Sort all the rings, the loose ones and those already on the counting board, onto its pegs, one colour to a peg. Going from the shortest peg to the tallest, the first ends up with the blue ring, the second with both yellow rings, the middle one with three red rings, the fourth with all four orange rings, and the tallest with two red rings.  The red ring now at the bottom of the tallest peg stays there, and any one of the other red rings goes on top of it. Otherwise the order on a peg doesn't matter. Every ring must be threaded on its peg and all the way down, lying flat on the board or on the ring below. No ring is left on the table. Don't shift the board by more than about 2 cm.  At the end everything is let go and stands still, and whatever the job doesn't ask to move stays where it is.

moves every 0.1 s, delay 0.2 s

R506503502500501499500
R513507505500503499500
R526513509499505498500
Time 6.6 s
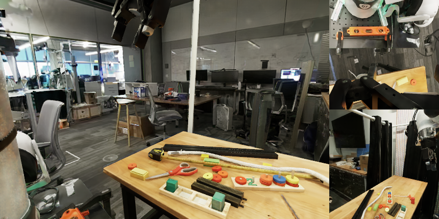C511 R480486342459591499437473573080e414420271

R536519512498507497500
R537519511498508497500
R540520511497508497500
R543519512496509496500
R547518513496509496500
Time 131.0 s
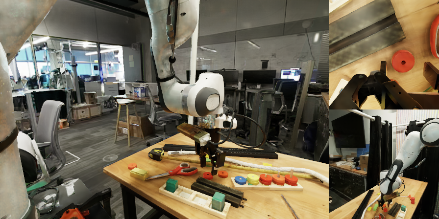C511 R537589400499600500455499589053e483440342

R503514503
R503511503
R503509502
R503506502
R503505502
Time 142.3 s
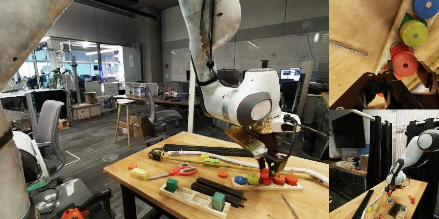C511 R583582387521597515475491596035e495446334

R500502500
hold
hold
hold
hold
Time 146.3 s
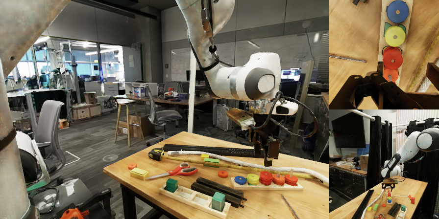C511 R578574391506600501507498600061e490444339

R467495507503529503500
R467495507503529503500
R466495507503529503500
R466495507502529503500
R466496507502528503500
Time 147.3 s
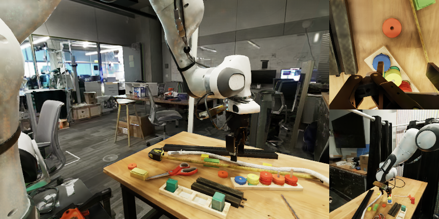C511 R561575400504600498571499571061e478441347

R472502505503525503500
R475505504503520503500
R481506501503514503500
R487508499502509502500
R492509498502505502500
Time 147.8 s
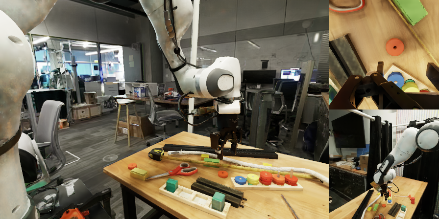C511 R553576403502600498588500547061e475441349

R494511498502503502500
R495512499503502501500
R496512501503502501500
R497512502503501501500
R498510503504501500500
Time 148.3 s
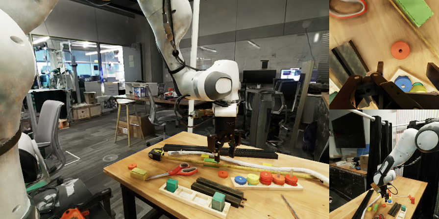C511 R552579402500600497589501545061e475442350

R499507505504501500500
R499505505504501500500
R499503505504501500500
R499503506504501500500
R499503506504501500500
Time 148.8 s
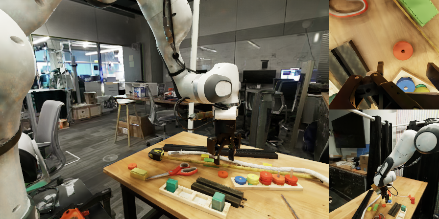C511 R552580401500600496590501544061e475443351

R498503504503500500500
R498503502
R498502500
R499500498
R499499498
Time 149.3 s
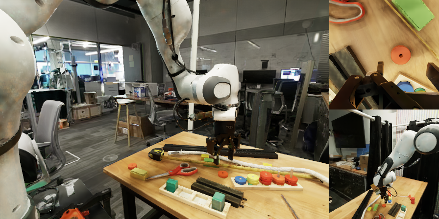C511 R551581403500600499590500544061e475443351

R499499498
R499499498
R499498499
R499498499
R499498500
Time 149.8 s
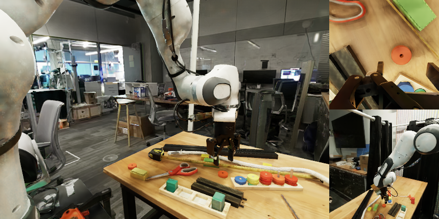C511 R551582403500600499590500544061e475443351

R499498500
R499505501501503500500
R500512501501506500500
R500517501500507500500
R502521501499508500500
R503520502499507500500
R504520503499506499500
R505518504499504499500
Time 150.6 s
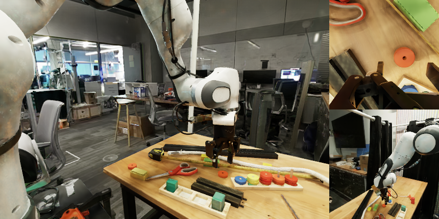C511 R550585402499600500592501540061e476444352

R506516505499504499500
R506515505499503499500
R507515506499503499500
R507515506
R507513506
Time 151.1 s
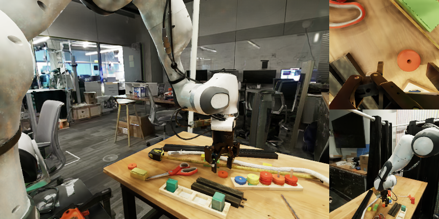C511 R550589402499600500592500538061e477447353

R507511506
R507509506500503500495
R507507506500503500495
R506506505
R504504503
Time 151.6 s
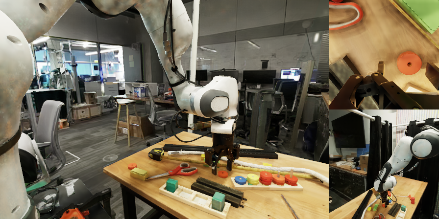C511 R551591403500600500593500537056e478449354

R501503501
hold
R498499499
R498498499
R498498499
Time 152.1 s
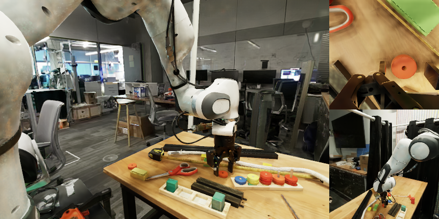C511 R552593403500600500593500536056e478451355

R498498499
R498498498500500500493
R498498499500500500493
R498498499
R498498499
R498498499
R498498499
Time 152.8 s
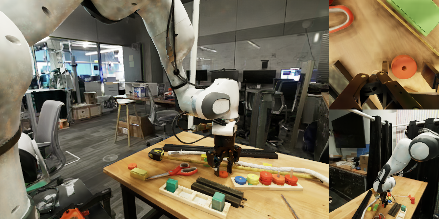C511 R552593404500600500593500536049e478450355

R498498499
R498498499
R498498498
R498499498
R498499498499499500460
R499499499499499500460
R499500499500499500460
R500500499500499500463
R501500499500500500464
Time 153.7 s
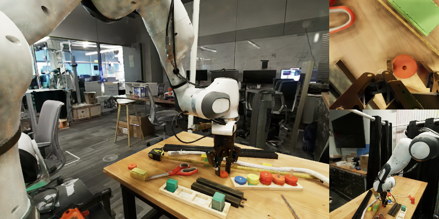C511 R551592404500600500593500536035e478450355

R501500499500499500464
R501500500500499500464
hold
hold
hold
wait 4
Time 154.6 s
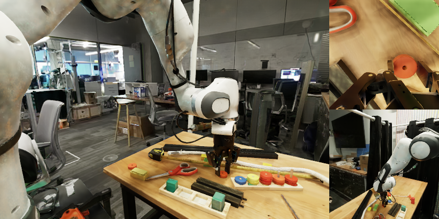C511 R551592403500600500593500536035e478450355

hold
R500495498
R498490497
R497476496500499499490
R496465495500497499490
R498454494500489496490
R500448493499482494490
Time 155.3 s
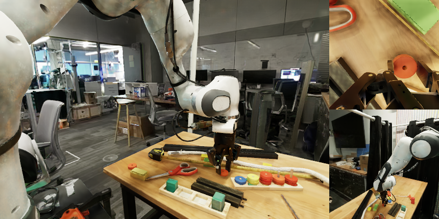C511 R552588403500600501593499537035e477447353

R509455488499478493490
R517463484500476492490
R528478479500476492490
R537490476500476491490
R535498479500481492490
